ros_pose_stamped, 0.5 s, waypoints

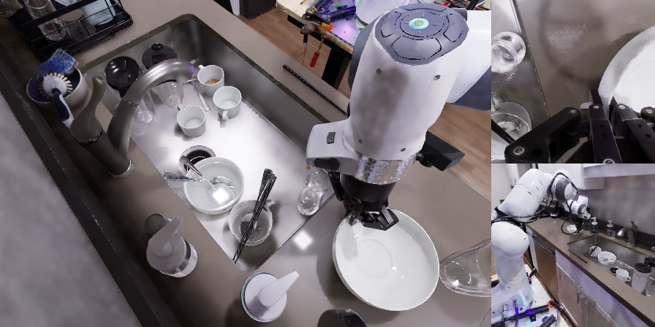R 667 369 58, 2 24 -97, 21 95 24, 8. Camera 903 339 536, -31 -34 -89, -74 67 0
pose: {position: {x: 0.6666, y: 0.3694, z: 0.0577}, orientation: {x: -0.106, y: -0.987, z: -0.122, w: 0.001}}
gripper: {position: 0.0077}

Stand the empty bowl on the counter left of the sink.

pose: {position: {x: 0.6799, y: 0.3740, z: 0.0461}, orientation: {x: -0.113, y: -0.987, z: -0.114, w: -0.015}}
gripper: {position: 0.0001}
